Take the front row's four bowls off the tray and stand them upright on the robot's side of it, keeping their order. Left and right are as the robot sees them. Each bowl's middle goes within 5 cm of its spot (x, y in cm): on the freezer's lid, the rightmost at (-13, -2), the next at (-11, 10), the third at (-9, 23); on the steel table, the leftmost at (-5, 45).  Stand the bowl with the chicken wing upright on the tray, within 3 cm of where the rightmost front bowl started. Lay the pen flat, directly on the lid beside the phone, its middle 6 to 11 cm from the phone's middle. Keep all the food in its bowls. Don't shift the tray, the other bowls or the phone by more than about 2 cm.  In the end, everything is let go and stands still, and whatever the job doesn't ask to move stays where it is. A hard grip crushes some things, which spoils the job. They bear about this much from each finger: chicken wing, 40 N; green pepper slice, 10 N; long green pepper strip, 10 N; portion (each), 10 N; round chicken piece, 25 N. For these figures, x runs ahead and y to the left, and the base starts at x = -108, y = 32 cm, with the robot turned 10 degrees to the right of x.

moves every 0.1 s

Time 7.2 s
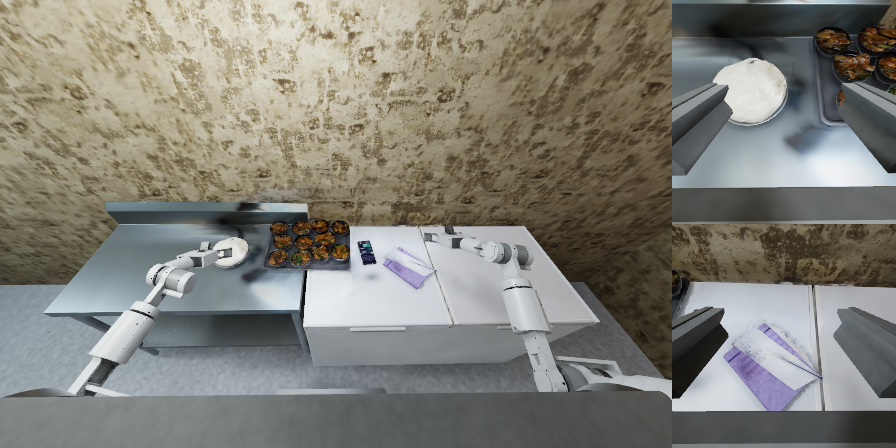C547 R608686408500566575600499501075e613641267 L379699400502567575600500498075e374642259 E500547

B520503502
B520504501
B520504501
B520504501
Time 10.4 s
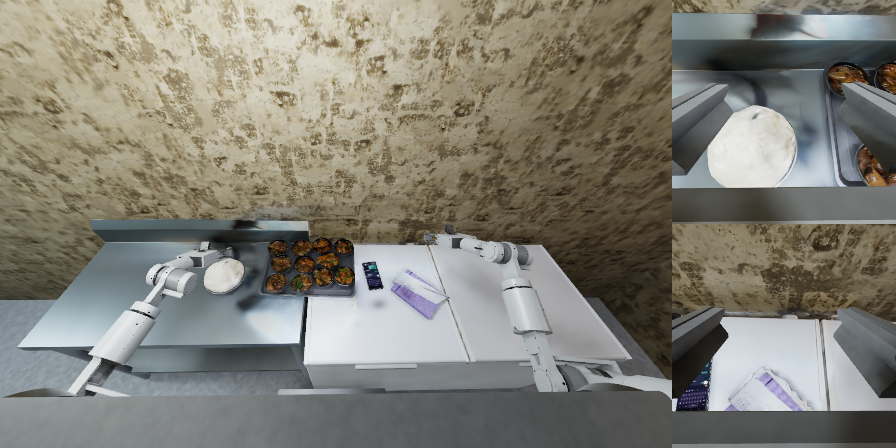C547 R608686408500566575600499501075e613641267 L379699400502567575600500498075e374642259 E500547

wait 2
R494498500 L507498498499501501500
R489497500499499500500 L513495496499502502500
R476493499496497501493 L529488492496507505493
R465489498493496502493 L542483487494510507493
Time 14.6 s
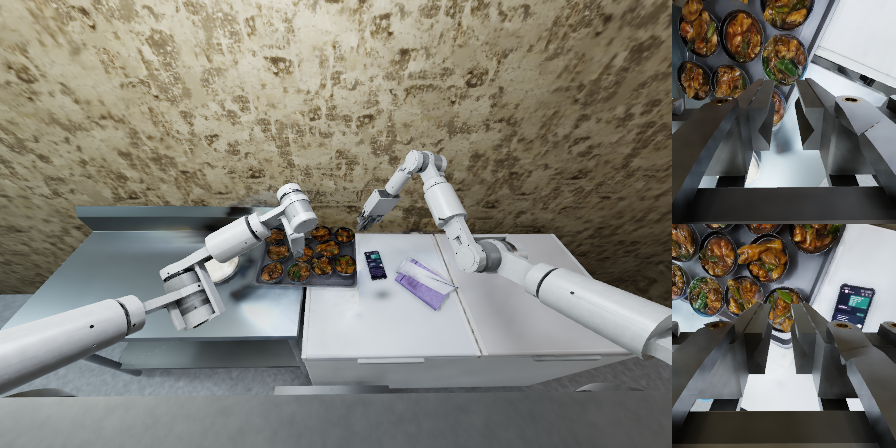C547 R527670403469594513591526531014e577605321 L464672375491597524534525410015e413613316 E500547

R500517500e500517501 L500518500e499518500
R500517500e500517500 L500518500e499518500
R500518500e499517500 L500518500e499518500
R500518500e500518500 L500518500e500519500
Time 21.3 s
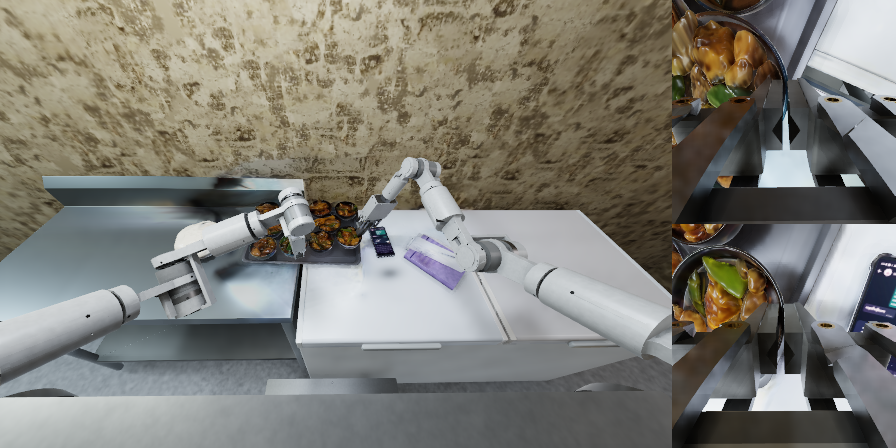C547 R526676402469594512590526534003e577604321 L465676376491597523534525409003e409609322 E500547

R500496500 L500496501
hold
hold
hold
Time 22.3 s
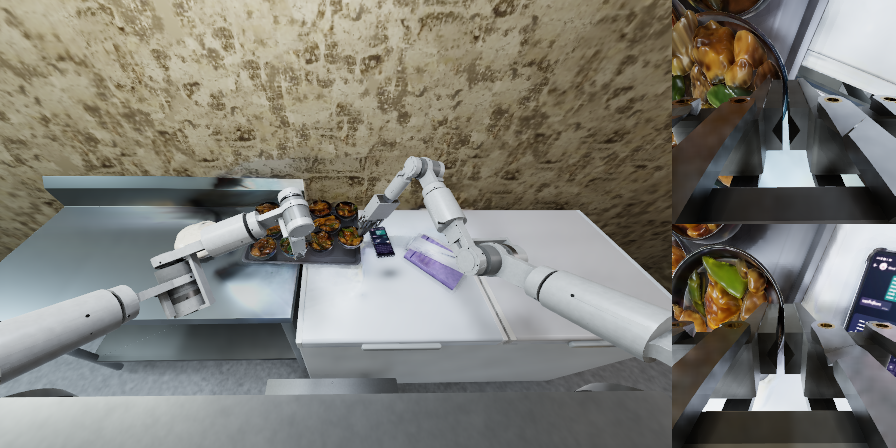C547 R528674400468594512590526535003e578608319 L466674373492597524531525408003e407610321 E500547

R525501469500494500496 L506501471500514500498
R530503463499494500496 L509502465500518500498
R533502460499494500496 L512502461500520500498e488509494
R535502458500494500496 L516502460499520500498e492507495
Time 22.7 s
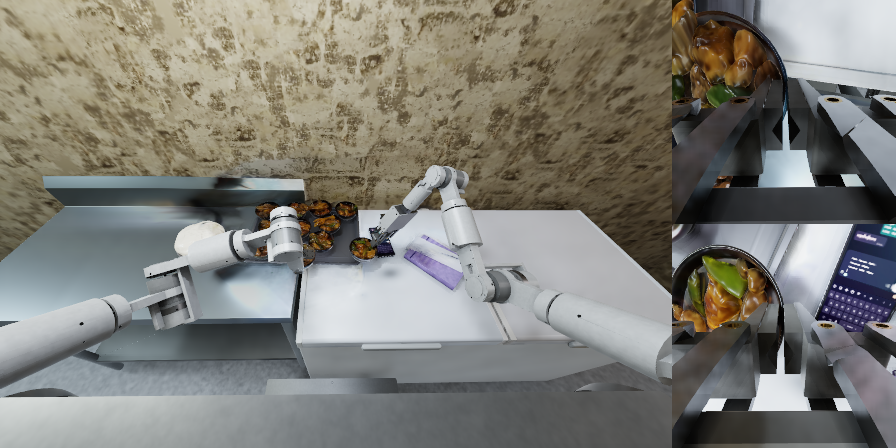C547 R538674386467594508586526543003e584619310 L469674360498597526509526404003e403614318 E500547

R534502458500494500496 L519501462500521500498
R534503458499494500496 L522501464500521500498
R534502458499494500496 L522501465500521500498
R532501462500494500496 L520502471500520500498
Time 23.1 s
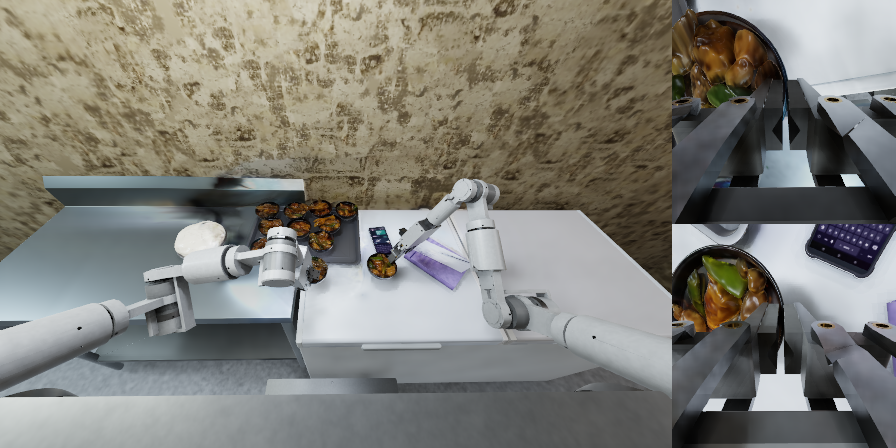C547 R554675366467594505581526552003e595629298 L478675344506597525475526407003e403616316 E500547

R529502465500494500496 L519503475500519500498
R520508475500496500496 L512510484500511500498
R513514484 L507517491500504500498
R507518492 L503518496e496501500
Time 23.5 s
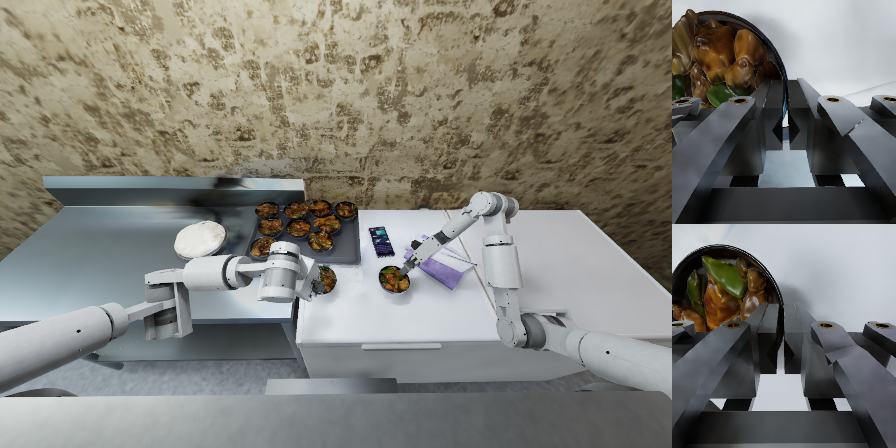C547 R561678357466594503578526556003e601634291 L483678338510597524462526411003e403617315 E500547

R503519498 L500517499e495500502
R500515500 L501512500
R500511499 L499509500
R500506499 L500505500
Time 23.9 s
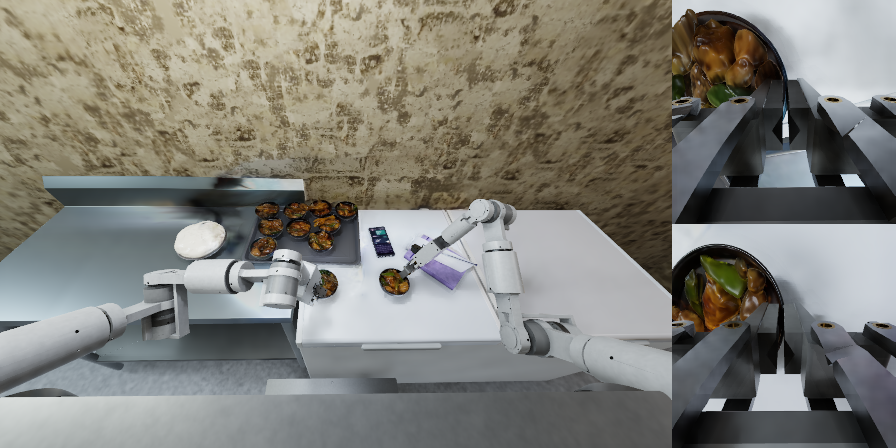C547 R562683357466594504579526556003e602635288 L484683337511597524461526412003e402617315 E500547

R500502500
hold
hold
R500501500500499500514 L499500499500500500514
R501500500500499500509 L499500499500500500510
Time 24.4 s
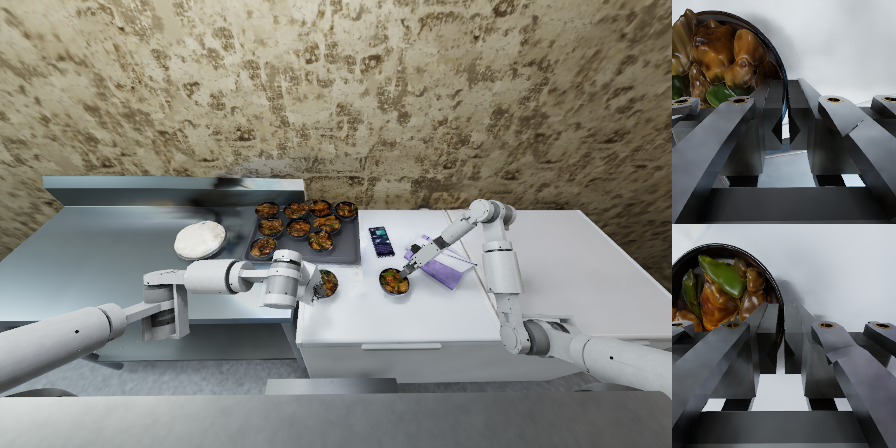C547 R562683357466594504579526556008e602635288 L484683337511597524461526412007e402618314 E500547

R501499500500500500508 L499500499500500500509
R501499500 L500498499
R502494502 L499490497
R503490502 L498483495
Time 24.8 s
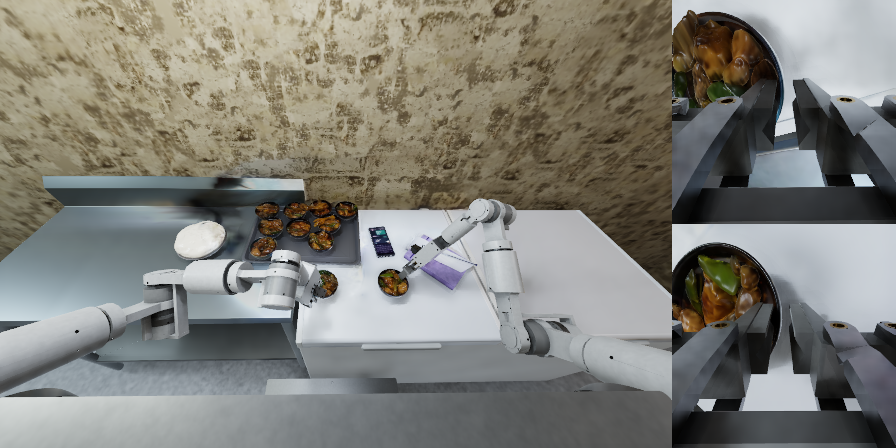C547 R562683356466594503578527556012e602635288 L483682336510597524461526412012e402618315 E500547

R505479504500498499500 L496473495497490498500
R506470505501497499500 L495465495495479496500e511494505
R513472508502495498500 L494472512493470494500e508493506
R519478510502494497500 L492482530491465493500
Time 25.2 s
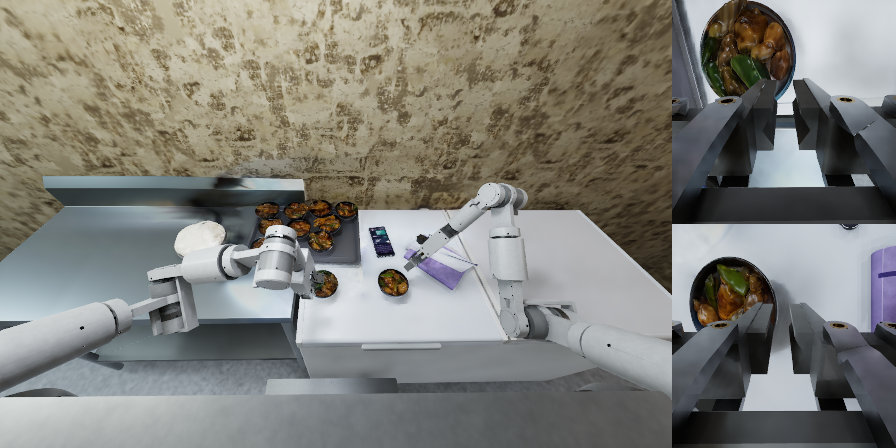C547 R565673358468595503576524560012e604632295 L482670336510598519489520403012e405615316 E500547

R532487514503492496506 L490491538491461493500
R543496517504490496506 L491495540491459492500
R549499519504488495509 L491496539490459492500
R552500520505487494506 L492496539490459492500
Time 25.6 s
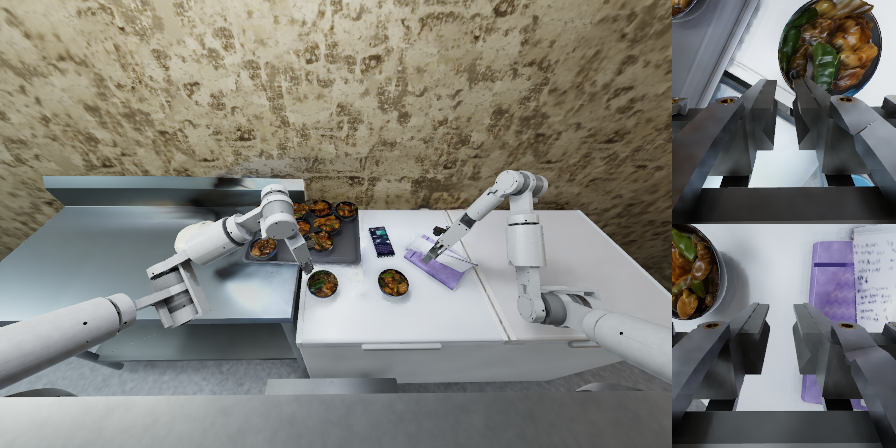C547 R584669366474597504566514574019e617627302 L476668356511599510557502418012e405613319 E500547

R552500521505488494508 L492496539491459492500
R552500520504488494506 L492496540491459492500e497489512
R552500520504489495507 L491495542490459492500e496486515
R551500520504490495505 L491494544490459491500
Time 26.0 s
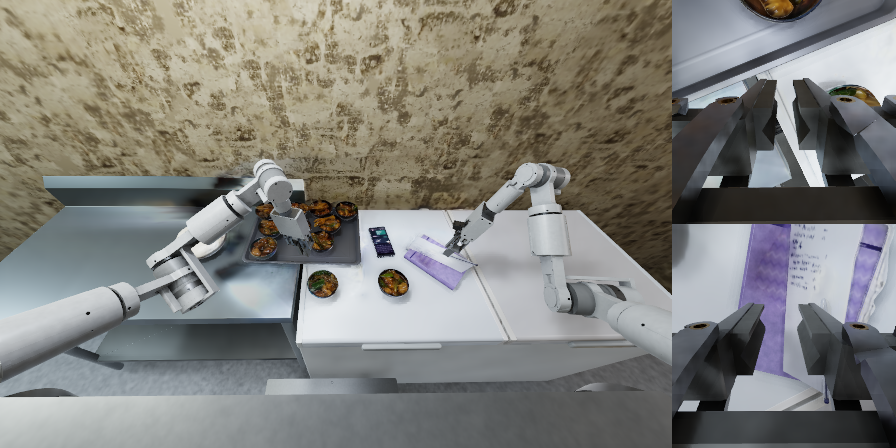C547 R606669374481598506552504585026e630621305 L473666373518598504594484468012e406609323 E500547

R542503516503492496505 L491495546492461492505
R536506514502494497500 L491496548492463493505
R524514509501497499500 L495505538494476495500
R513520505 L500515528497487497500
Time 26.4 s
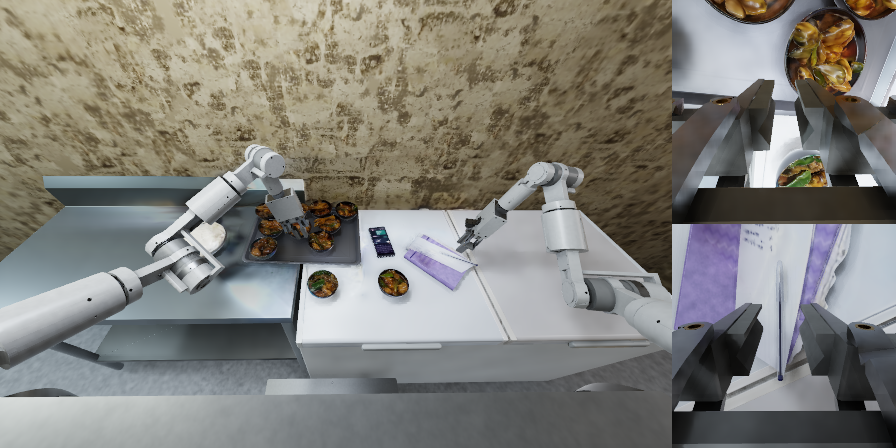C547 R619673379484598508546500589028e638618305 L469668391524597504596475515015e407603328 E500547

R506516502 L503516515499493499500
R502511500 L504513505
R500505500 L502507501
Le496500501
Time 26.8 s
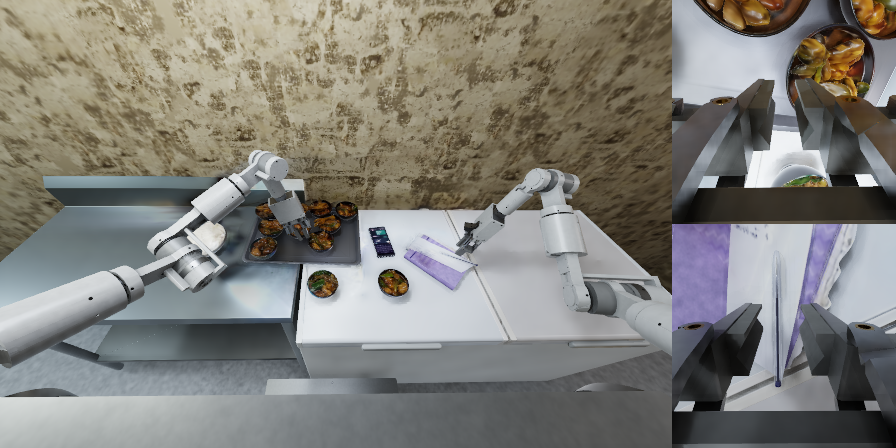C547 R620677380484598508546500589028e638619303 L470672394525597504595475519015e408602328 E500547

hold
hold
hold
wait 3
R504504497500500499496 L501505501
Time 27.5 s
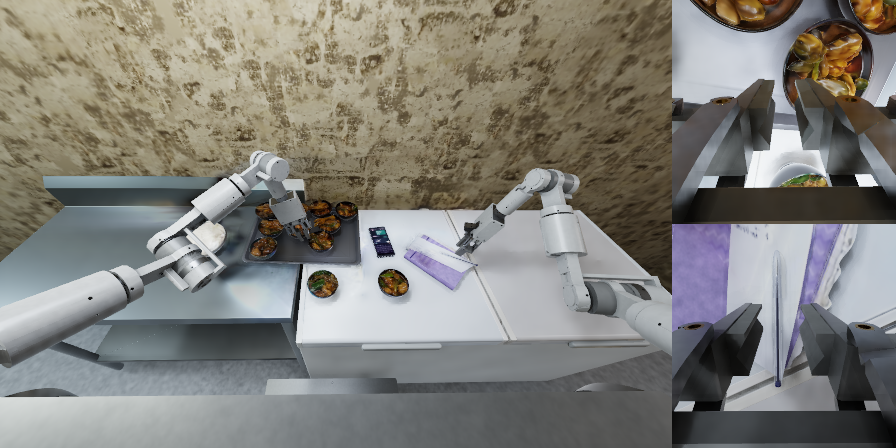C547 R620677380484598508546500589028e638619303 L471672393525597504595474519015e408601328 E500547

R508508494 L502509502
R511515492500500500489 L503515503
R511519492500500501492 L504520504
R507518495500500500495 L504517503
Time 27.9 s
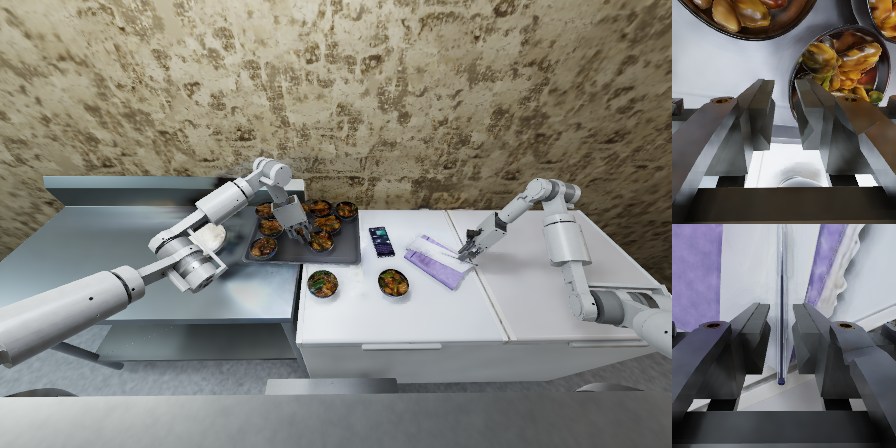C547 R623683376484598508545500589017e640621299 L471678395525597504595475520015e409601328 E500547

R502516498 L503511501
R500512500 L503508501
R499510500 L502507500
R500505500500500500483 L501504500500501500485e496499502
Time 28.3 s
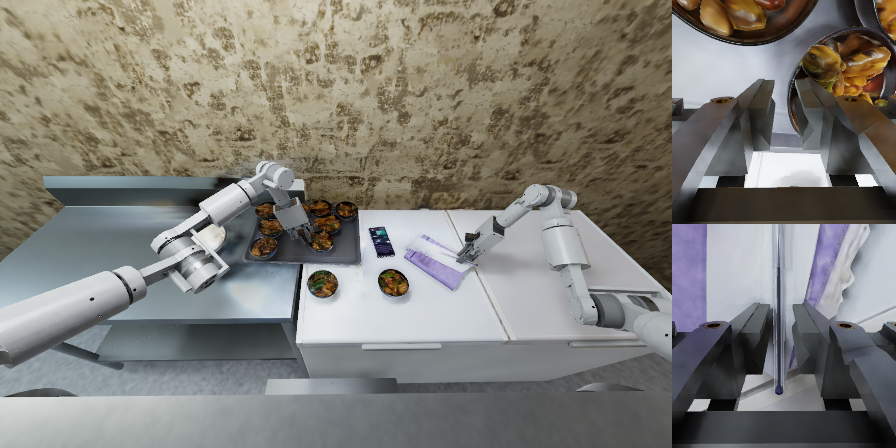C547 R624688377484598508545500589012e640622298 L472682396525597505595474520012e410601328 E500547

R500501499500500500483 L501501500500501500485e494498503
R500499500500500500492 L500500500500500500492
R500500500500500500493
R500497500500500500493 L500496499
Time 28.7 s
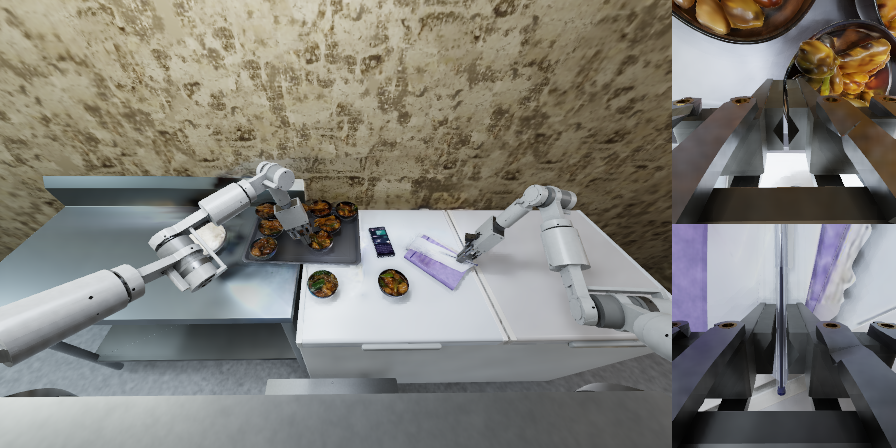C547 R624688377484598508545500589007e640622297 L473682396525597505595475519002e409600329 E500547

R500494500500500500493 L500492499
R500489500 L500486500
R500486500 L500482501
R500489501 L500486501
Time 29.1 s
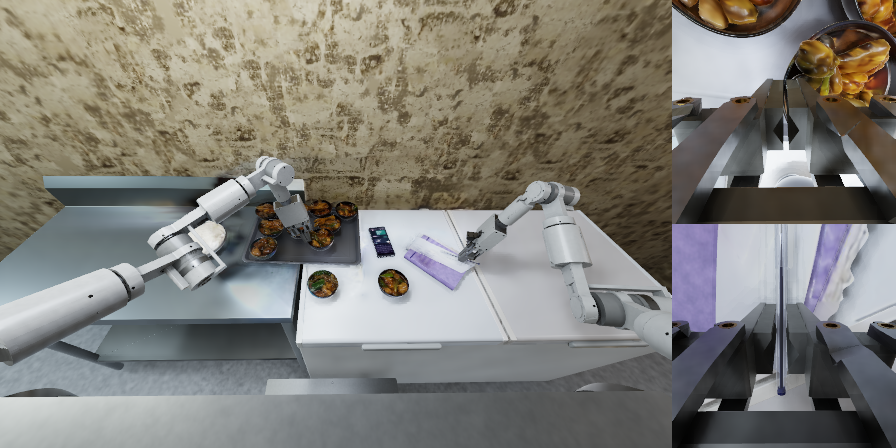C547 R624684376485599507545500590007e640622298 L473677395525597504595475518002e409599329 E500547

R500494500 L500492500
R500497500 L500496500
L500498501
hold
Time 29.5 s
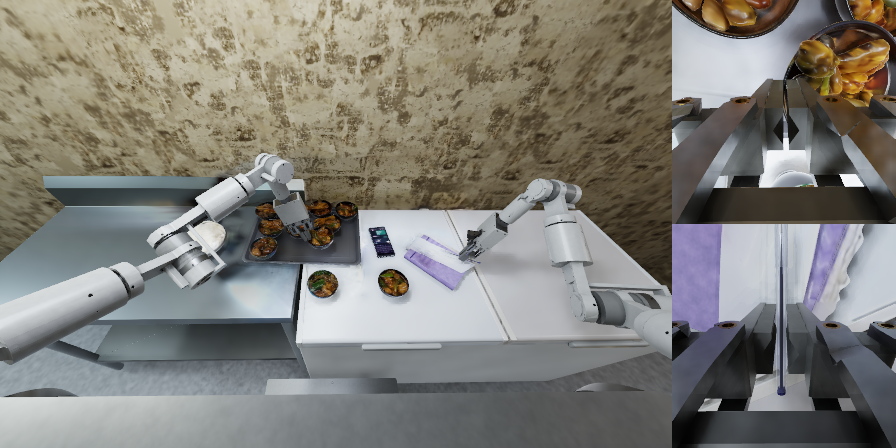C547 R624683376485599507544500590007e640621299 L473675395525597504595475518002e409599330 E500547

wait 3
R495500503500502500493 L504500497500501500498
R491500506500503500493 L507501494500503500498
R479501513500507500493 L514501487500509500498
R468501519500512500493 L520500481500513500498
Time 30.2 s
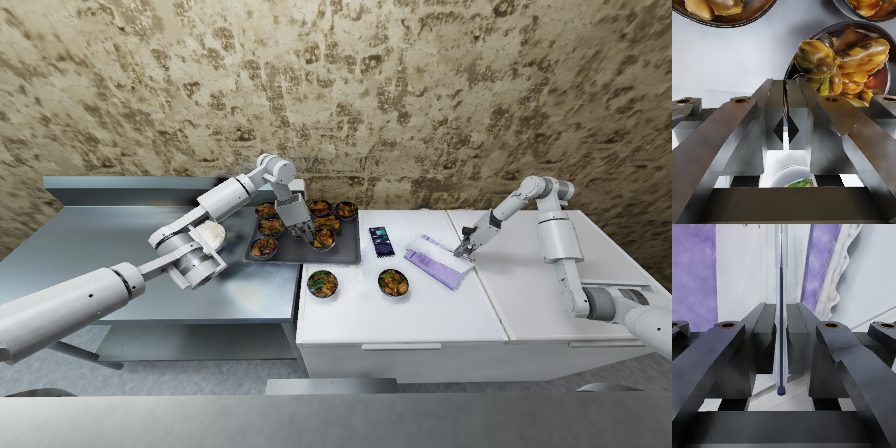C547 R618682380485599509553500585007e635621302 L476675392525597502596475511002e411599329 E500547

R460500524500518500493 L527500475500515500498
R455500527500522500493 L532500471500517500498
R454500527501523500493 L534500468500518500498
R456500526501525500493 L533500469500518500498
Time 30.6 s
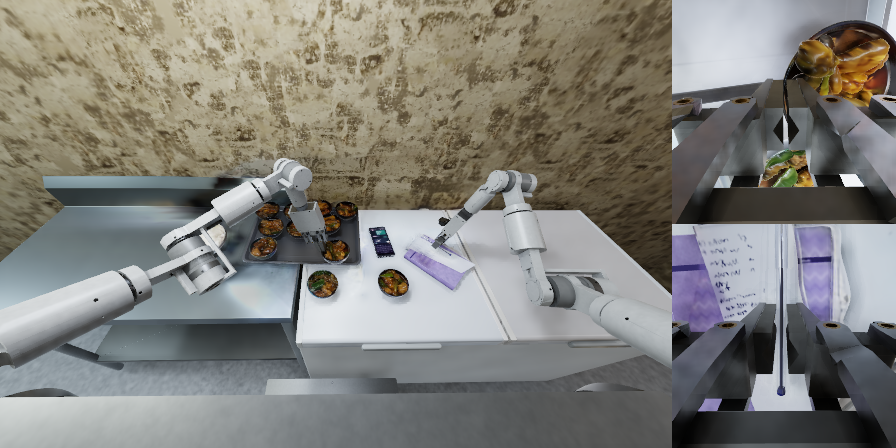C547 R600682391489598514579500561007e618621309 L490675379525597496596474485002e418598327 E500547

R454500527500525500493 L534500468500520500498e519491498
R456500527500525500493 L532500468500520500498e519488498
R454499527501523500493 L530499468500518499498
R454499527501521500493 L529499468500516499498
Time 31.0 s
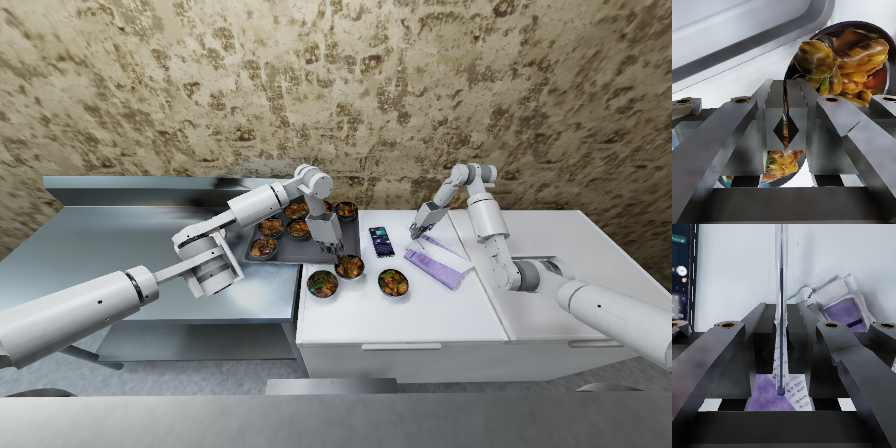C547 R584683402494598516595501531007e602617316 L501675367524597489589474462002e425595325 E500547

R460501523500516500493 L523502473500514500498
R465502520500512500493 L519503478500512500498
R478512513500507500493 L512510487500507500498
R488521507 L506516494e506496498
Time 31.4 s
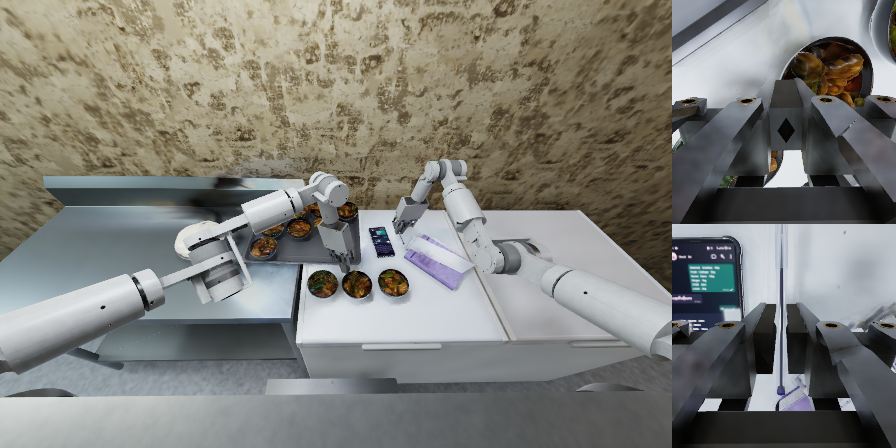C547 R569685410497598518599501512007e590608322 L510676358522596486580474447000e433593322 E500547

R495522502 L503517497e503496500
R499519500 L500515500
R500514500 L500512500
R500510500 L500509500
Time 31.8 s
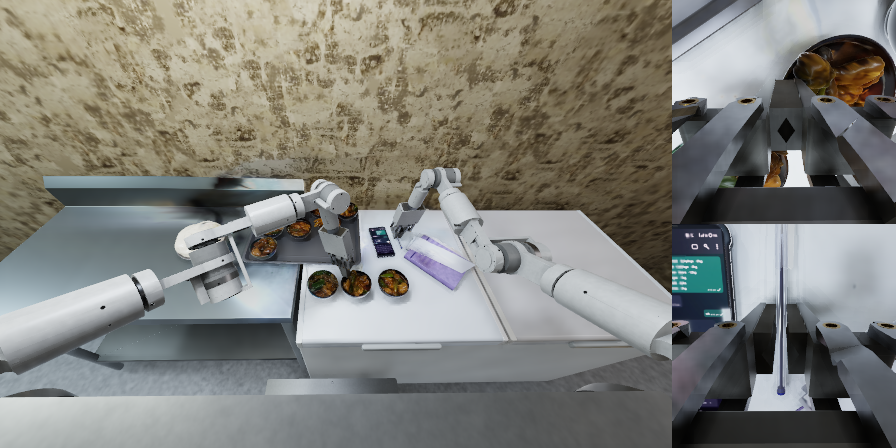C547 R569693411497598517599501512007e590608323 L510682358522597486581474447000e433592322 E500547

R500506500 L500505499
hold
Le501496502
Le501496502
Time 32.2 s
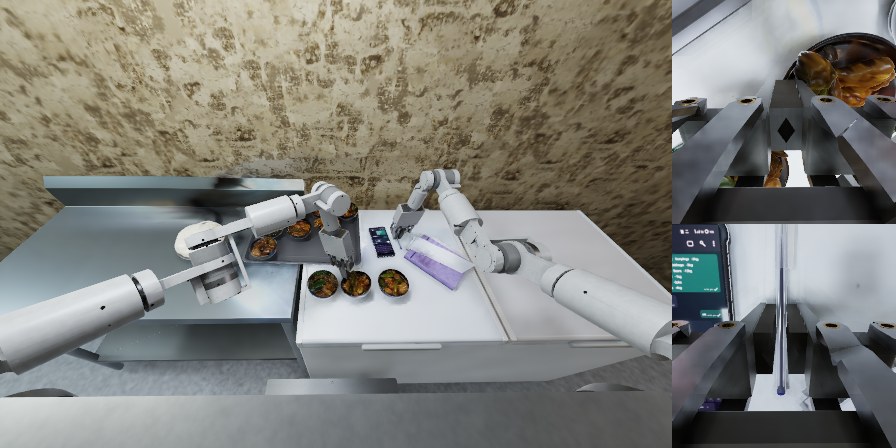C547 R569694411497598517599501512007e590608323 L510683357522597486580474446000e433592322 E500547

hold
hold
hold
hold
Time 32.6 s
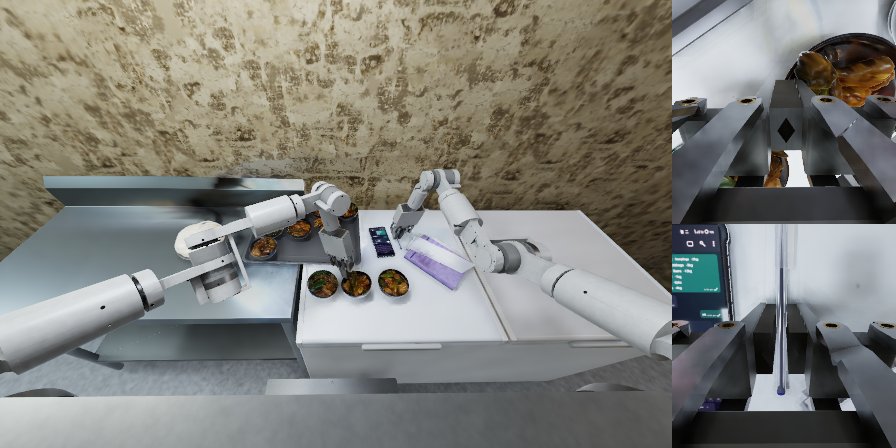C547 R569694411497598517599501512007e590608323 L510683357522597486580474446000e433592322 E500547

L499493501501502500514
L499485502502503499507
L497475503504507497512
L494468505506511495506
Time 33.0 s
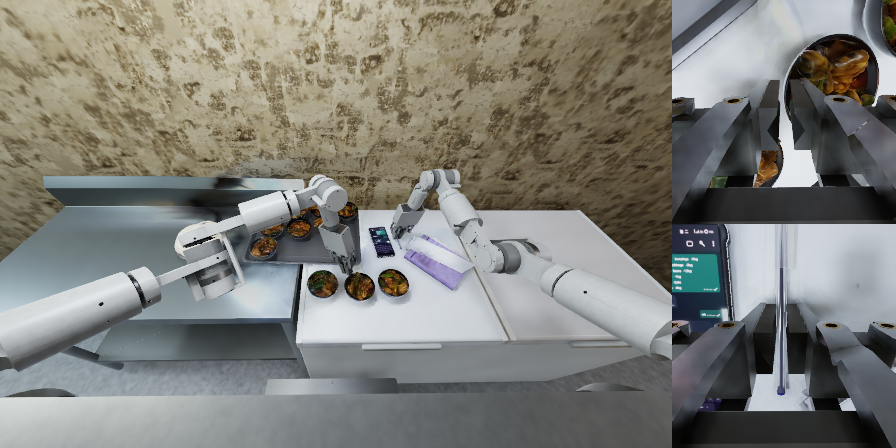C547 R569694411497598517599501512007e590608323 L511675357524596488574474438009e428593325 E500547

L490476506505509496509e471500515
L488487506503506497507e475498513
L492500503502503499500
L498508500
